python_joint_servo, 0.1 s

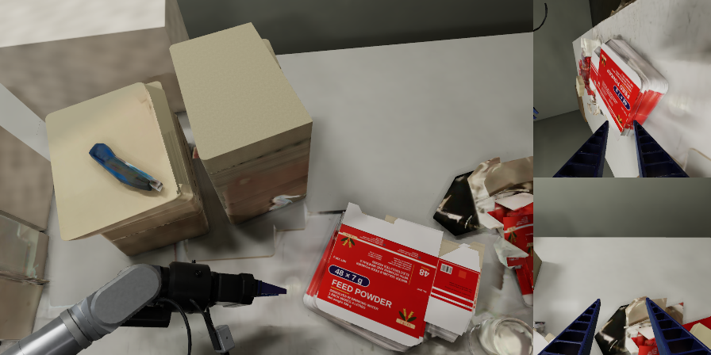R joints -7 -80 -35 -95 -81 63 -89, 491 -528 344, 88 0 -47, 0 -100 0, 59. L joints -71 68 -72 -101 -33 -43 82, 343 -2 155, -15 -85 -50, 6 50 -86, 33. Camera 259 -11 913, 42 0 -91, -11 -99 -6
right.servo_j([-0.131, -1.399, -0.612, -1.654, -1.410, 1.101, -1.554])
right.gripper.move(0.059)
left.servo_j([-1.239, 1.192, -1.264, -1.767, -0.570, -0.754, 1.432])
left.gripper.move(0.033)

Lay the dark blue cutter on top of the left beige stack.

finish()
